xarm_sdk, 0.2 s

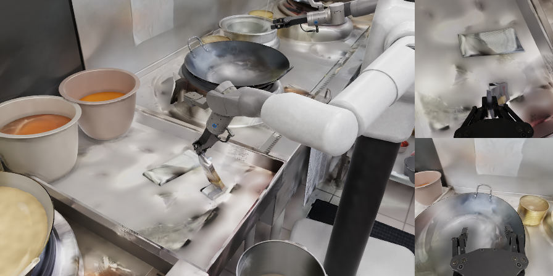R 489 -480 346, 95 18 -24, 18 -98 -2, 70. L 478 281 181, 42 -20 -89, -43 -90 0, 9. Camera 69 1132 875, 34 -75 -56, -91 -42 0
right.set_servo_cartesian([488.6, -480.5, 346.2, -175.2, -75.9, 5.6])
right.set_gripper_position(821)
left.set_servo_cartesian([477.8, 281.3, 181.3, -179.8, -27.7, -25.7])
left.set_gripper_position(108)

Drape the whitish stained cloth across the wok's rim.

right.set_servo_cartesian([488.5, -480.4, 346.2, -175.2, -75.9, 5.6])
right.set_gripper_position(829)
left.set_servo_cartesian([478.4, 281.6, 181.8, -179.8, -27.8, -25.8])
left.set_gripper_position(0)
